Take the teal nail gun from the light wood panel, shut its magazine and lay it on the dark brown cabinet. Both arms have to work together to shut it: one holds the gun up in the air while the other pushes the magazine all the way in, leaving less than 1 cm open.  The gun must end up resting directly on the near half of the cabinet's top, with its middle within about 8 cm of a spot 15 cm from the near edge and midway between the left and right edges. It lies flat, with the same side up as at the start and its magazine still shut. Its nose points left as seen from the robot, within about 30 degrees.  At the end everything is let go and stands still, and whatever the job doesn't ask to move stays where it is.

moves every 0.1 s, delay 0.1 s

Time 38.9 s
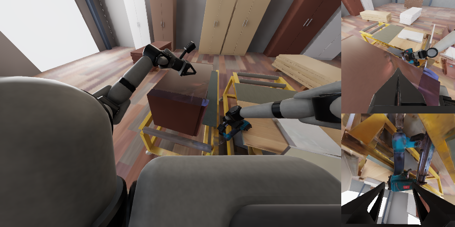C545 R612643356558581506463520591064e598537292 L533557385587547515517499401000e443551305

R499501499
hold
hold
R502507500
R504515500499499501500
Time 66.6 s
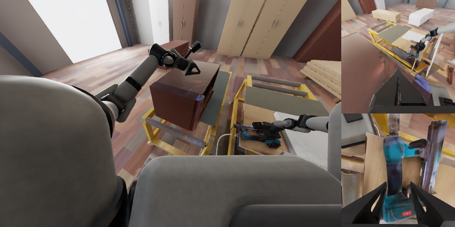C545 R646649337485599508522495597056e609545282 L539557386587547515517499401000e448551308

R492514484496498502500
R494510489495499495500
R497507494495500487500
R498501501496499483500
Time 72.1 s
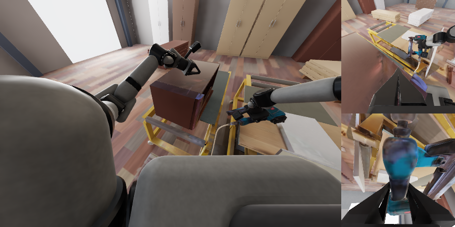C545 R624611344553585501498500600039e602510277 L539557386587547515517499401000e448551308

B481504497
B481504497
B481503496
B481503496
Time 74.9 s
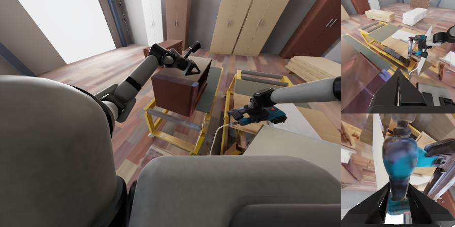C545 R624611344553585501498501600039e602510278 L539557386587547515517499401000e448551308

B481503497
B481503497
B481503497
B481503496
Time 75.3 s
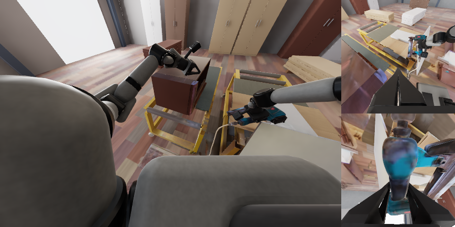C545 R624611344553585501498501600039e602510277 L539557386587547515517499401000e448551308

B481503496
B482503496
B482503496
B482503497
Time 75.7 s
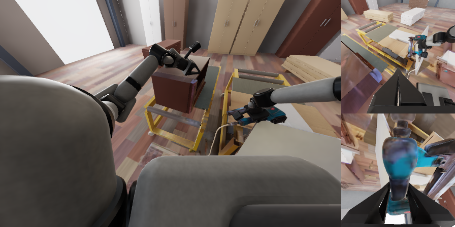C545 R624611344553585501498501600039e602510278 L539557386587547515517499401000e448551308

B481503497
B481504497
B481504497
B481504496
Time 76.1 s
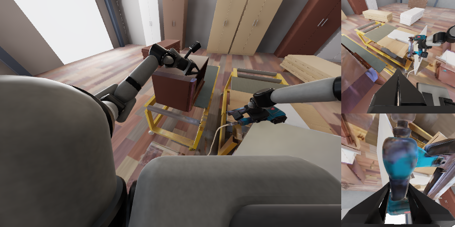C545 R624611344553585501498501600039e602510278 L539557386587547515517499401000e448551308

B481503496
B481503496
B481503496
B481503497
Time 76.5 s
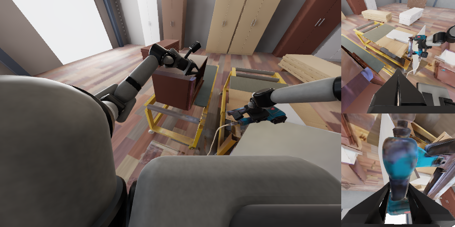C545 R624611344553585501498501600039e602510278 L539557386587547515517499401000e448551308

B481503497
B481503497
B481503496
B481503496
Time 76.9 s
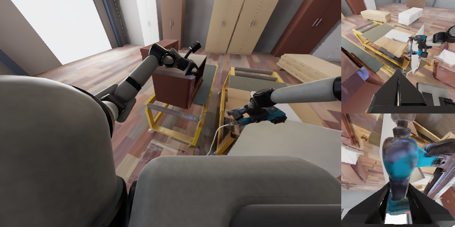C545 R624611344553585501498501600039e602510278 L539557386587547515517499401000e448551308

B481503496
B482503497
B482503497
B482503497
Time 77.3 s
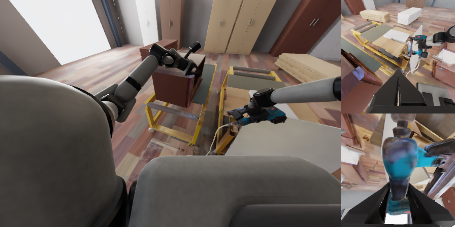C545 R624611344553585501498501600039e602510277 L539557386587547515517499401000e448551308

B481503497
B481504496
B481504496
B481504496
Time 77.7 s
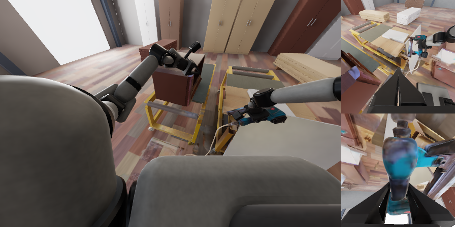C545 R624611344553585501498501600039e602510278 L539557386587547515517499401000e448551308

B486502498
B491501499
hold
hold
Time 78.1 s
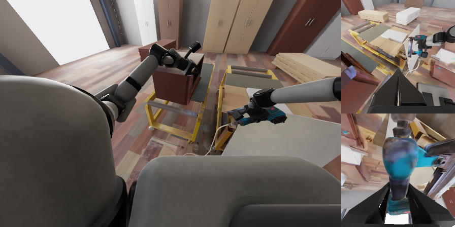C545 R624611344553585501498501600039e602510278 L539557386587547515517499401000e448551308

hold
hold
R494486505499499502490 L501496500
R488473510499498504490 L503493501
R487468515501498504490 L503491502
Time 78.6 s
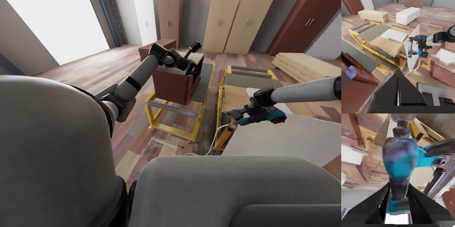C545 R623610344551586499498503600039e602509277 L539556386587547515517499401000e448551308

R487465518503498503490 L503491502
R485466514500497504490 L502491502
R486471510499498505490 L502491502
R486469514501498504490 L502491501
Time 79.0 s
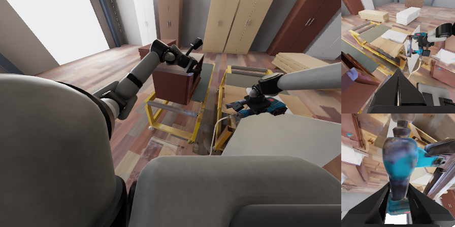C545 R617597350546589500495503600039e601504274 L540553387587547515517500402000e450549309

R486466515501498504490 L503491501
R488467514501498504490 L503492501
R488466515501497504490 L503490501
R487465514501497504490 L502490501
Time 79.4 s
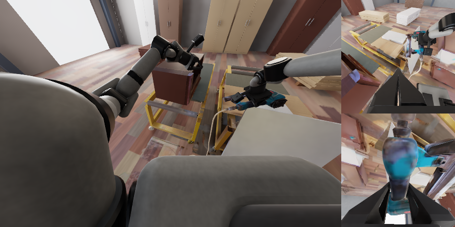C545 R613587354542591501493502600039e600501273 L541550387587547515517500402000e451547310

R488468513501498504490 L502491501
R487467515501498504490 L502491501
R485465515500497504490 L502491502
R485468513500497503490 L502492502
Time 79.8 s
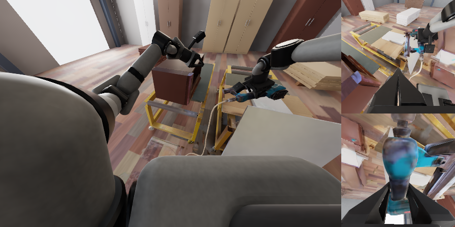C545 R610577358537593501492503600039e599498272 L542547388587547515517499402000e452545310

R484467515501497504490 L502491502
R483465515501497505490 L502491501
R484467514501497504490 L502491502
R484466514501497503490 L502491502
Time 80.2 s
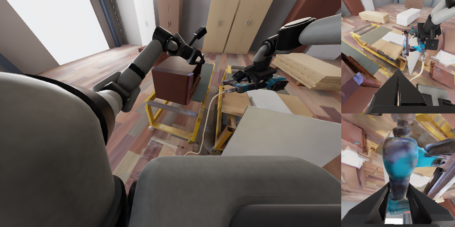C545 R604564364532595501490502599039e597496274 L543544389587547515517499402000e454542311

R483465514500496504490 L502491502
R484468513500496504490 L501492502
R483467514501496504490 L502491501
R483468512501497504490e485490507 L502491501
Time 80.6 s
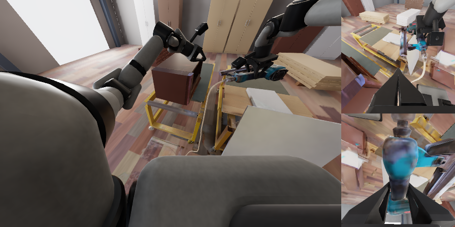C545 R600554368528596502487502599039e594495276 L544541390587547515517499401000e455540312

R484469512501497504490e484490507 L502492501
R489478508501497502490 L501494501
R487481507501496502490 L501496501
R489483505500497502490 L500496501
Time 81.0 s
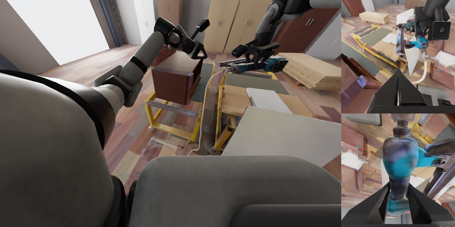C545 R596546372524597502486501599039e589492279 L545539390587547515517499401000e457539312

R491482506501498502490 L500495501
R491485506501497502490e488493504 L501496500
R491488504500497502490e487493503 L500497500
R492486504 L500498500
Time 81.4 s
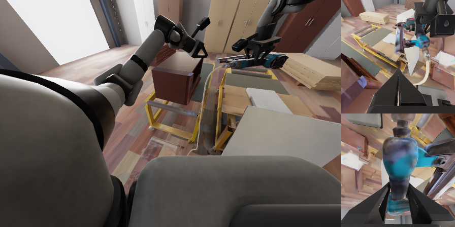C545 R595542373522598501486503599039e587492280 L545537390587547515517499401000e457538313

R490485505502497501490 L500497501
R492486504501497501490 L500497501
R493487503500497501490 L500497500
R494490502 L500497500
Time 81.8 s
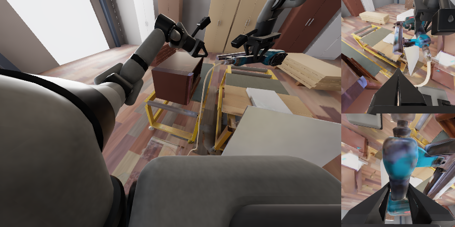C545 R593539374521598502485502599039e585491281 L545537391587547515517499402000e458537313

R495494502e492495500
R497496501e493495500
R496494501
R495492502503498501490
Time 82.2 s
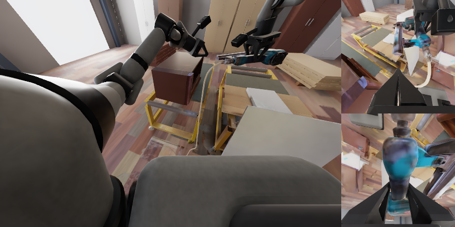C545 R593539374521598500485503599039e583490282 L546536391587547515517499401000e458537313

R495493502502498501490
R496496501
R498498500
hold
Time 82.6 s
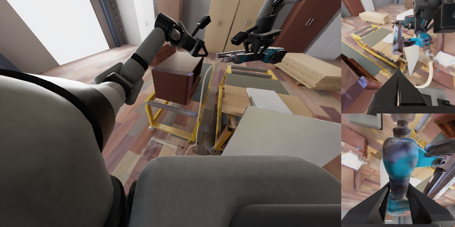C545 R592537375520598502483501599039e583490282 L545536391587547515517499401000e458537313

hold
hold
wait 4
L514500503
L529500506
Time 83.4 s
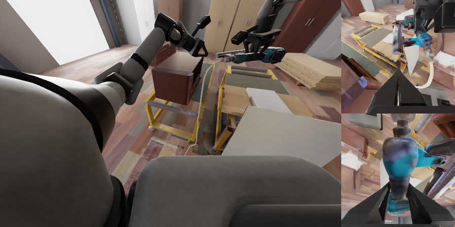C545 R592537375520598502483501599039e583490282 L546536391587547515517499402000e459537313

L534498505
L533496503
L527498504
L523499504
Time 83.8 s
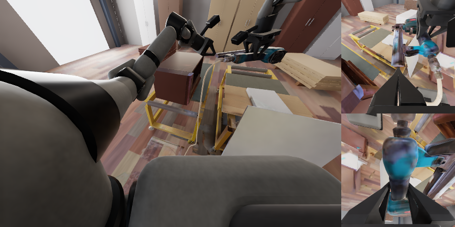C545 R592537375520598502483501599039e583490282 L558536394587547514517498401000e469534315

L514498502
R498499501 L512497502
R498499501 L512498502
R498499501 L513498502
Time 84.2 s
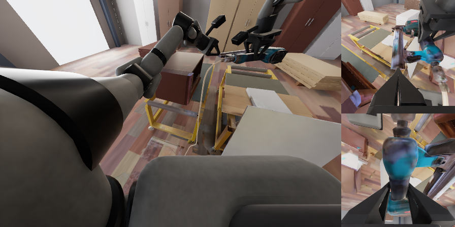C545 R593537375520598502483501599039e583490282 L562536394587547514517498401000e474532315

L511499502
L510499502
L509499502
L509499502
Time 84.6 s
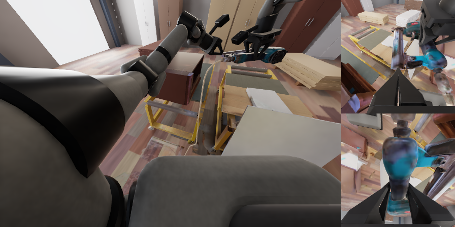C545 R592537375520598502483501599039e583490282 L566536395587547514517498401000e478530315

L508500501
L505500501
L503500501
R497500500
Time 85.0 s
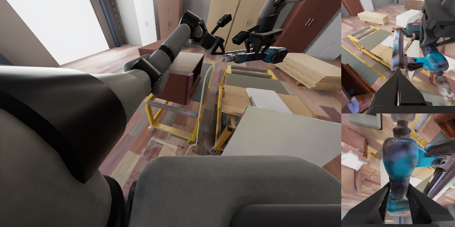C545 R593537375520598502484501599039e583490282 L568536395587547514517498401000e480529315

R498500500
R498500500
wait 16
L486499498
L471498495
L459499496
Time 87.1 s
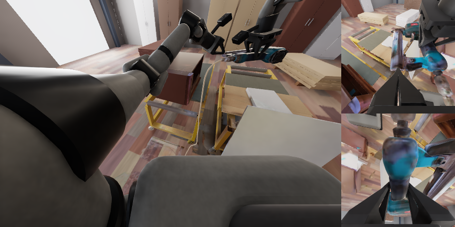C545 R592537375519598502483501599039e583490282 L566534394587547514516500401000e477530315

R506499499 L466505501
R507499498 L469504499
R507499498 L468501493
R506499499 L461499493
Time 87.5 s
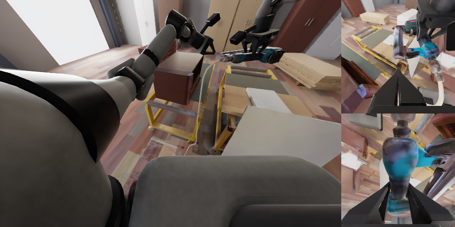C545 R591537375519598502482501598039e582490282 L554534393587547516517501402000e466534314

R503499500 L470504496
L470502495
L469499490
L461498490
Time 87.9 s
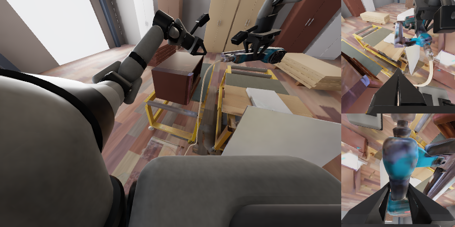C545 R592537375520598502483501599039e583490282 L542534391587547516517501401000e456536312

L470502495
L472504492498498503500
L470501487498498504500
L463499486498497504500
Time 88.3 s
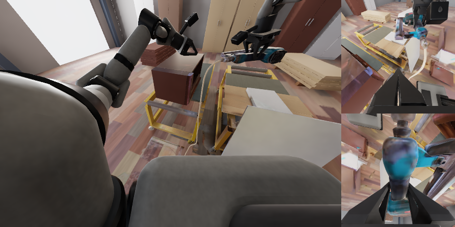C545 R592537375520598502483501599039e583490282 L530534388585549517519501402000e447537309

L472501492498497503500
L473503490498497503500
L471501485497497504500
L463501484497495505500
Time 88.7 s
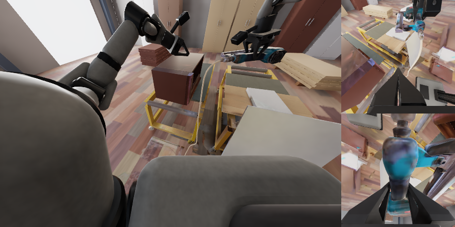C545 R592537375520598502483501598039e583490282 L518534383582554520524500403000e438536304

L472501490498496503500
L475502489498497503500
L470503486497496504500
L463502483497496505500
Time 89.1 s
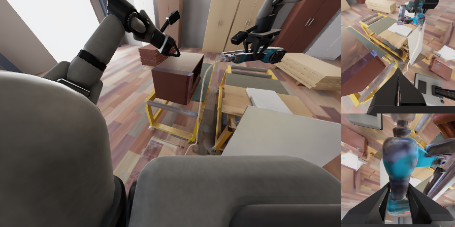C545 R592537375520598502483501598039e583490282 L508533380578558524529500404000e431535299

L473501488498497504500
L475503487497497504500
L472502484497497504500
L464501483497495505500
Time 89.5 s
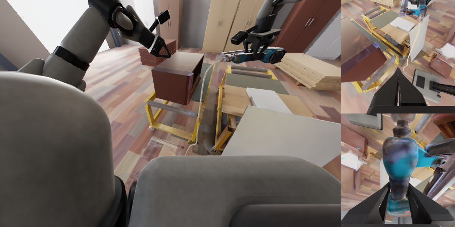C545 R592537375520598502483501598039e583490282 L496533376573563527534500406000e424532293

L474502488498496504500
L476503487497497503500
L471503484497497504500
L465502483497496505500
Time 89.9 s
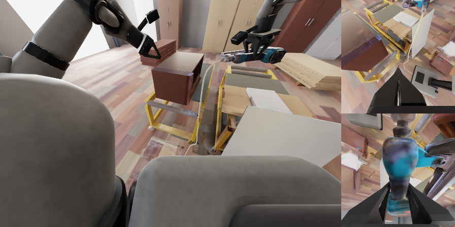C545 R592537375520598502483501598039e583490282 L485533371568567530539501408000e419529286

L475502487497497504500e489495484
L481504488497498503500e492497487
L483505489497498502500
L482503490498498503500
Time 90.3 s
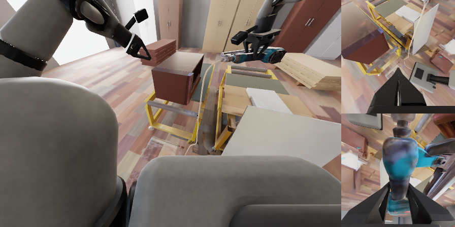C545 R592537375520598502483501598039e583490282 L475532367563571532543501410000e414527280

L487502490498499502500
L491503491498500501500
L492503493498499501500
L494503493
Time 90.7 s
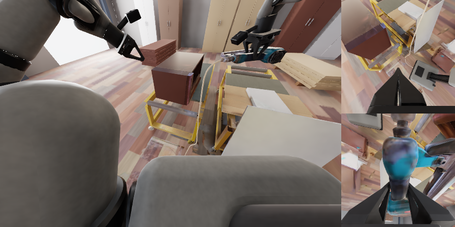C545 R592537375520598502483501598039e583490282 L468533365560573533546502411000e412525275

L495501493498500501500
L494502494
L495502494498500501500
L497502495
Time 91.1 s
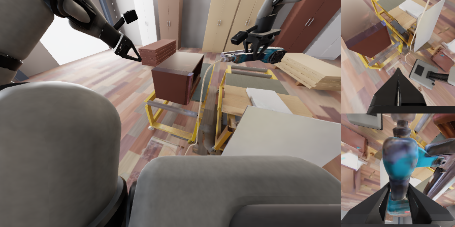C545 R592537375520598502483501598039e583490282 L466532364559574533547502412000e411524274

L500502495
L502502495
L502502496
L502501496
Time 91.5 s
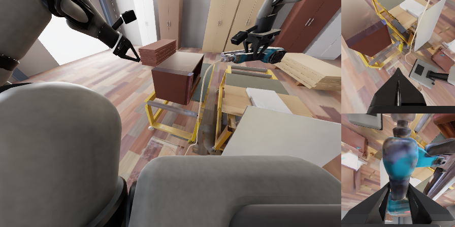C545 R592537375520598502483501598039e583490282 L465533364558574533548502412000e411524273

L502501496
L502501497
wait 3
B504499501
B509499501
B514499502
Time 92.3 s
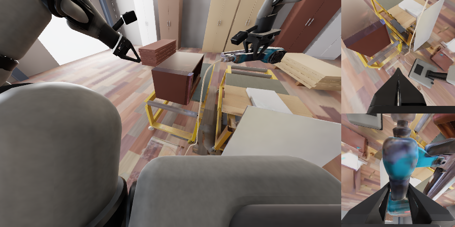C545 R592537375520598502483501598039e583490283 L466533363559574532547501412000e411523273

B517500502
B519500502
B519501502
B519501502
